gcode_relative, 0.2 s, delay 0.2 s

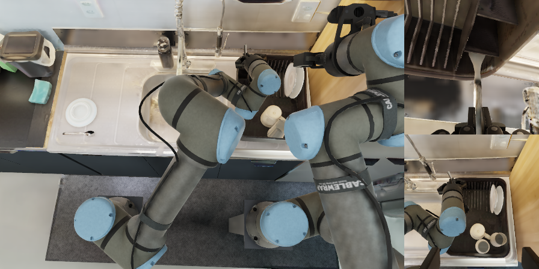R 380 -315 598, 46 1 -89, 0 -100 -1, 88. L 679 -201 186, 75 16 -64, -26 96 -7, 9. Camera -13 -42 1204, 31 2 -95, 3 -100 -1

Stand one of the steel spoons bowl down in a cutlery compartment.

T2 G91 G1 X0.1 Y-0.1 Z-2.0 A0.0 B0.0 C0.0 S0.4
